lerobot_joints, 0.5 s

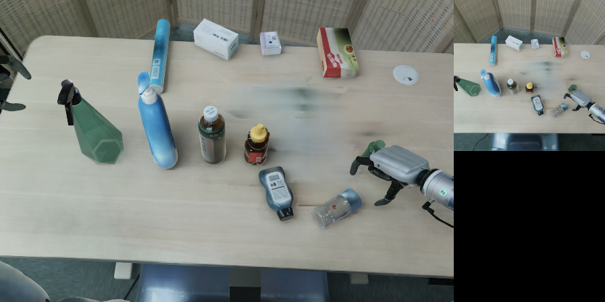R joints 34 -77 -11 -65 -102 57 24, 340 -278 81, -38 59 -72, 84 55 0, 77, tips -47 76 126, -59 142 132, -60 81 85, -71 68 75, -75 71 47. L joints -31 -64 14 -43 87 69 -73, 430 472 258, 17 -68 -71, 99 10 14, 59, tips -10 83 127, 3 135 140, 8 93 80, 28 73 79, 50 83 86. Camera 13 23 848, 46 3 -89, 7 -100 0
{"right_j1.pos": 34.1, "right_j2.pos": -76.7, "right_j3.pos": -11.0, "right_j4.pos": -65.0, "right_j5.pos": -102.2, "right_j6.pos": 57.1, "right_j7.pos": 23.9, "right_grip.pos": 75, "right_thumb_x.pos": -47.0, "right_thumb_y.pos": 76.5, "right_thumb_z.pos": 125.6, "right_index_x.pos": -59.3, "right_index_y.pos": 142.1, "right_index_z.pos": 132.4, "right_middle_x.pos": -59.8, "right_middle_y.pos": 80.9, "right_middle_z.pos": 84.8, "right_ring_x.pos": -70.6, "right_ring_y.pos": 68.2, "right_ring_z.pos": 75.4, "right_little_x.pos": -74.7, "right_little_y.pos": 71.2, "right_little_z.pos": 46.6, "left_j1.pos": -30.9, "left_j2.pos": -64.2, "left_j3.pos": 14.3, "left_j4.pos": -43.3, "left_j5.pos": 86.9, "left_j6.pos": 69.3, "left_j7.pos": -73.3, "left_grip.pos": 60, "left_thumb_x.pos": -10.0, "left_thumb_y.pos": 82.9, "left_thumb_z.pos": 127.3, "left_index_x.pos": 2.9, "left_index_y.pos": 134.8, "left_index_z.pos": 139.7, "left_middle_x.pos": 7.8, "left_middle_y.pos": 93.1, "left_middle_z.pos": 79.7, "left_ring_x.pos": 27.7, "left_ring_y.pos": 73.0, "left_ring_z.pos": 79.1, "left_little_x.pos": 49.5, "left_little_y.pos": 83.3, "left_little_z.pos": 85.7}

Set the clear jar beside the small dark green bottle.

{"right_j1.pos": 32.4, "right_j2.pos": -84.0, "right_j3.pos": -10.7, "right_j4.pos": -59.7, "right_j5.pos": -101.7, "right_j6.pos": 56.6, "right_j7.pos": 22.1, "right_grip.pos": 82, "right_thumb_x.pos": -46.8, "right_thumb_y.pos": 77.0, "right_thumb_z.pos": 125.3, "right_index_x.pos": -59.4, "right_index_y.pos": 141.5, "right_index_z.pos": 132.4, "right_middle_x.pos": -59.8, "right_middle_y.pos": 80.9, "right_middle_z.pos": 84.8, "right_ring_x.pos": -70.6, "right_ring_y.pos": 68.2, "right_ring_z.pos": 75.4, "right_little_x.pos": -74.8, "right_little_y.pos": 71.1, "right_little_z.pos": 46.7, "left_j1.pos": -30.9, "left_j2.pos": -64.2, "left_j3.pos": 14.3, "left_j4.pos": -43.3, "left_j5.pos": 86.9, "left_j6.pos": 69.3, "left_j7.pos": -73.3, "left_grip.pos": 65, "left_thumb_x.pos": -10.0, "left_thumb_y.pos": 83.2, "left_thumb_z.pos": 127.1, "left_index_x.pos": 3.0, "left_index_y.pos": 134.2, "left_index_z.pos": 139.6, "left_middle_x.pos": 7.7, "left_middle_y.pos": 93.1, "left_middle_z.pos": 79.6, "left_ring_x.pos": 27.7, "left_ring_y.pos": 73.1, "left_ring_z.pos": 79.1, "left_little_x.pos": 49.5, "left_little_y.pos": 83.3, "left_little_z.pos": 85.7}
